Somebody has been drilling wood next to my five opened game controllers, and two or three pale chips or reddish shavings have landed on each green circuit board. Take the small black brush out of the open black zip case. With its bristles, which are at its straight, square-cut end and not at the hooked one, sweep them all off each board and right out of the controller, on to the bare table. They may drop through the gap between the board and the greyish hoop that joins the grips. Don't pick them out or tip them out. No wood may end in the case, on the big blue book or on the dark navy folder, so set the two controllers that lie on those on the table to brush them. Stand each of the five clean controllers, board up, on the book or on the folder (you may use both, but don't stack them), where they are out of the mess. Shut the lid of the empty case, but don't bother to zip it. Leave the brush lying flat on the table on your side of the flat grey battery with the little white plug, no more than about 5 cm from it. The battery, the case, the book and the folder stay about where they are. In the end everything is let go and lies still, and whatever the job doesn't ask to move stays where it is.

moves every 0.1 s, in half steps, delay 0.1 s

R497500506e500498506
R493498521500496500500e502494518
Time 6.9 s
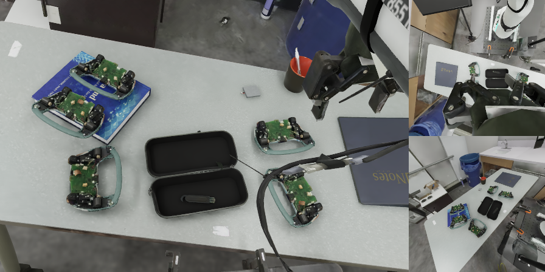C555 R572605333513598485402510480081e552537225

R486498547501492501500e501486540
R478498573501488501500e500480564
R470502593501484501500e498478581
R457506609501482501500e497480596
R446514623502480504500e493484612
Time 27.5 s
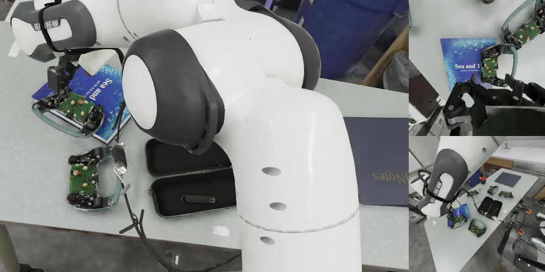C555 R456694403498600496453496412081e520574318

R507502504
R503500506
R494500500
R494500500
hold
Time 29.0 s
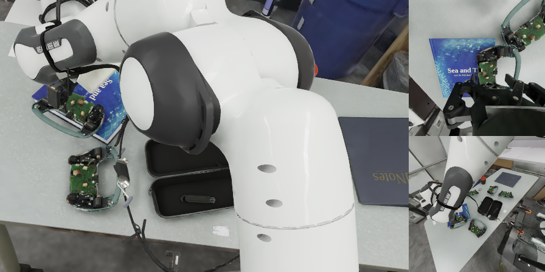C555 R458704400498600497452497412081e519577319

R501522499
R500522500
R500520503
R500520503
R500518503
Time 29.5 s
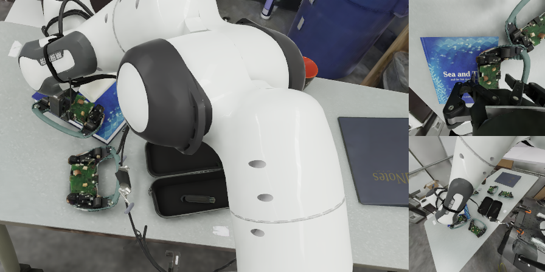C555 R458711400498600497452497412081e519580321

R500514500
R500512500
R501514501
R500514503
R500508503500498500460
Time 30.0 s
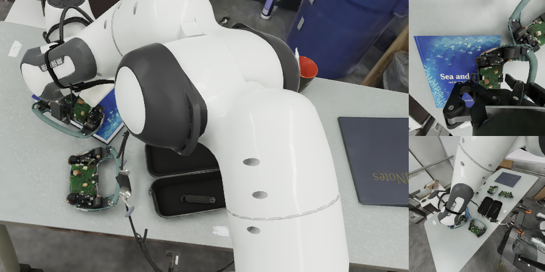C555 R458714400498600497452497412081e518583322

R499500501500498500460
R500496500501500499460
R501498499500500497460
R503498500499500499460
R501498499500500500460
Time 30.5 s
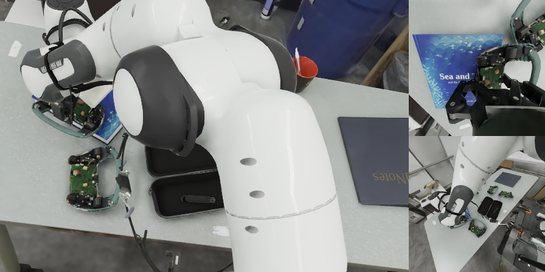C555 R458715400499600497453497412068e518584322

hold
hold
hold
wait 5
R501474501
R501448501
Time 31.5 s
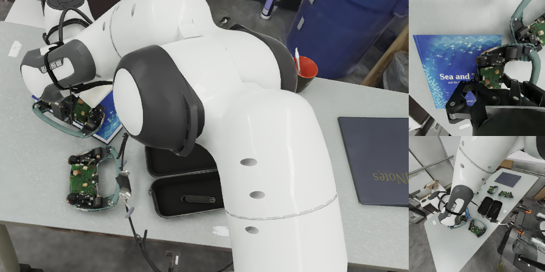C555 R458715400499600497453497412068e518583322

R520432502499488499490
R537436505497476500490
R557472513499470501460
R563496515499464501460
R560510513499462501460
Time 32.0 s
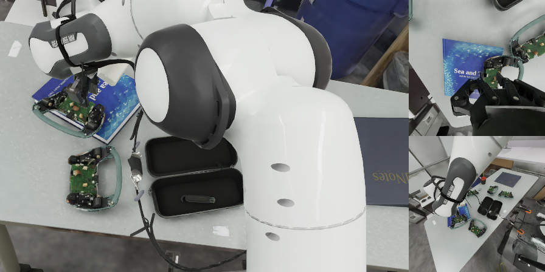C555 R467701403500600497470497405035e523574319

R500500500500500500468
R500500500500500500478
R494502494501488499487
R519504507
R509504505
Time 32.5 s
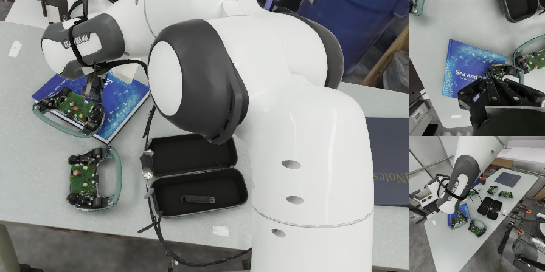C555 R471702404501600497480497402000e526573320

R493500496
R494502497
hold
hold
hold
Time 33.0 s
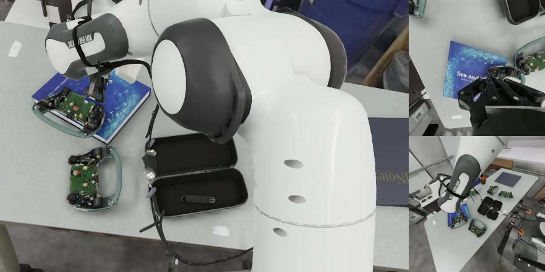C555 R472702404500600497480497402000e527573320

hold
hold
hold
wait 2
R492486500499506501540
R484472499499512501540
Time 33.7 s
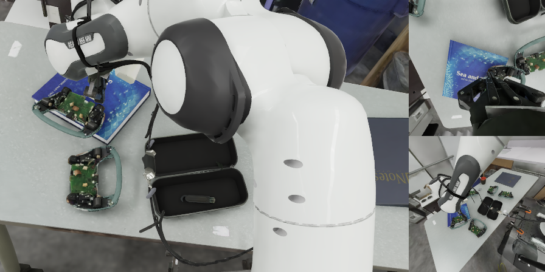C555 R471702404500600497480497402001e527573320

R474464495499516501540
R469466492499518499540
R463482492500518500540
R469492495500514500540
R476498496500512500540
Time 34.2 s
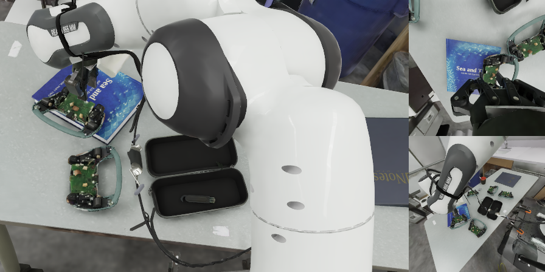C555 R464695403499600497466497406044e525572318

R489498500500508500533
R489498500500506500524
R489498497499506501515
R484498496500506500506
R483498498499506499500
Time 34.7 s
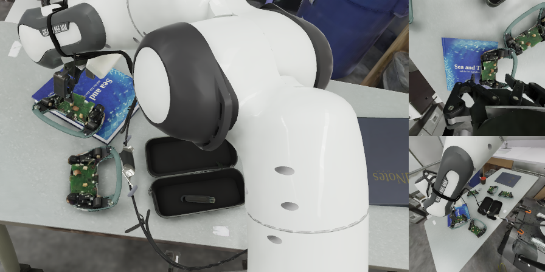C555 R460694403498600497459496409082e523572318

R486498498499506499500
R487498499500506500500
R494498500
hold
hold
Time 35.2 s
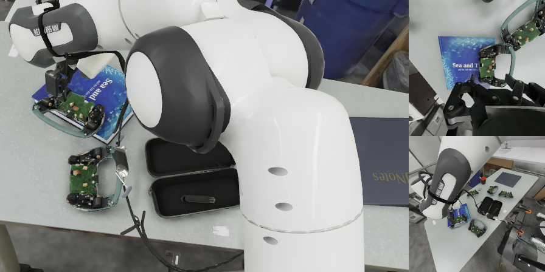C555 R457694402498600497456497410082e521573318

hold
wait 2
R503524491
R508550486
R505566489
R503556497
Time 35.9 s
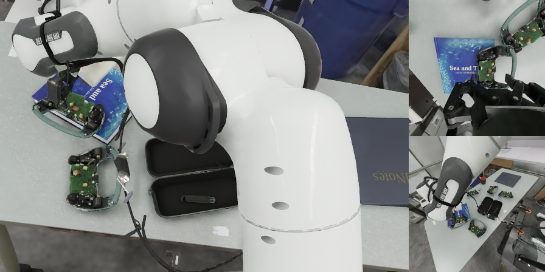C555 R458701400498600497456496411081e520575319

R500538500
R499524501
R500522503
R500522503
R499522501
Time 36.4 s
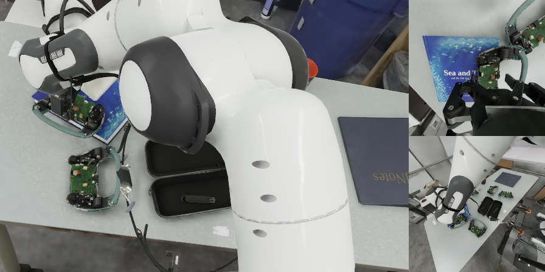C555 R458709400498600497456496411081e519579321

R497520503
R497516503
R500514503
R500516503
R500514503
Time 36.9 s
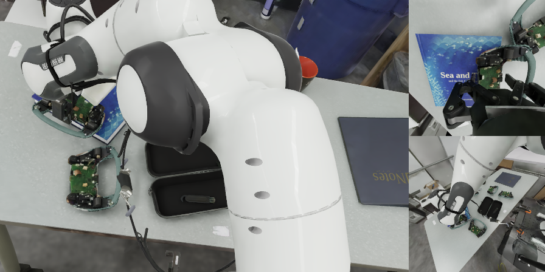C555 R458714400498600497456496411081e518582322

R499508501499500499460
R499502501499500499460
R499500501500500500460
R500502500500500500460
R500502500500500500460
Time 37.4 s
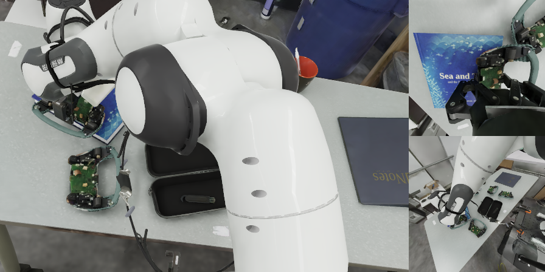C555 R458715400498600496456496411068e518583322

R500502500500500500460
hold
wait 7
R500502500500500500514
R500502500500500500508
R500502500500500500508
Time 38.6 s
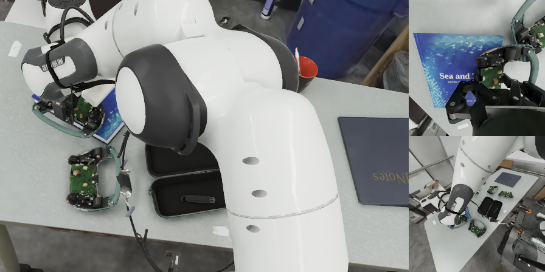C555 R458715400498600496456496411068e518583322

hold
R499496501500500500460
R500496500500500500460
R501498499500500500460
R500500497500500500460
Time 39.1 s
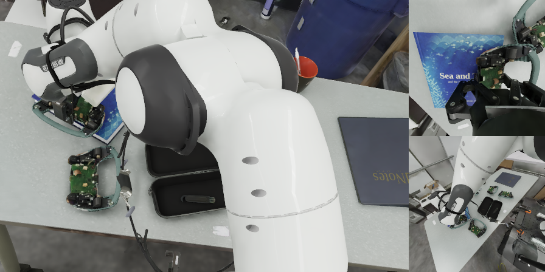C555 R458715400498600497456496411068e518584322

R501500499500500500460
R501500499500500500460
R500500500
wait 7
R500476500
R500454500
R513434501500492500490
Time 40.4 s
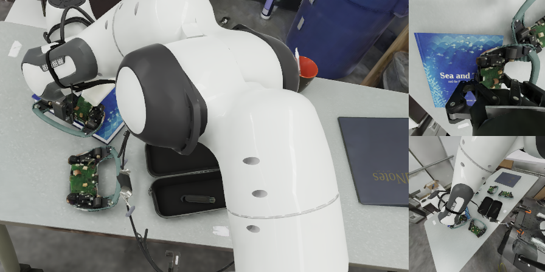C555 R458714400498600497455496411068e518583322

R526432502499484499490
R550462509497474500490
R561484514500464500490
R567504517501462501490
R563504515500462500490
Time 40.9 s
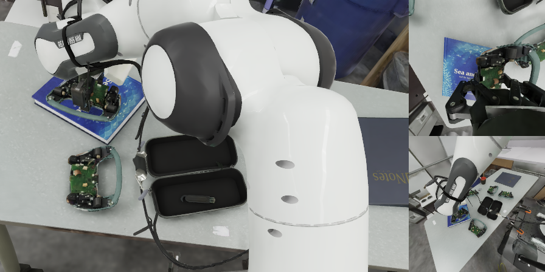C555 R469702403499600496477496403068e526574320

R561500514499462501490
R563498515500462500490
R565500515500462500490
R563502515500462500490
R561502517500462500490
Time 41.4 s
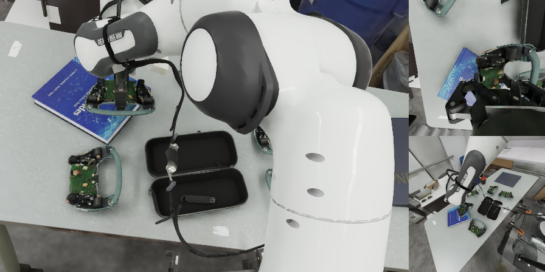C555 R486703408501600496513496401068e536573323

R564502517500462500490
R563504515499462501490
R560504515499462501490
R561504517500464500490
R561504517500462500490
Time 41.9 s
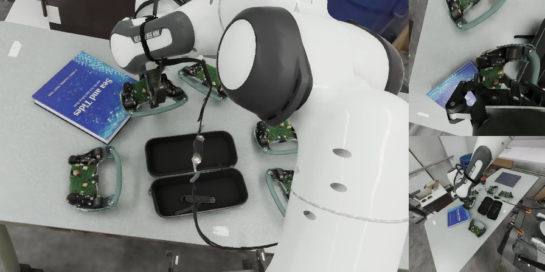C555 R503704412502600496546496412068e545574324

R556522514500466500490
R551542513499470501490
R527536512501482501490
R506534508501494501490
R497530503
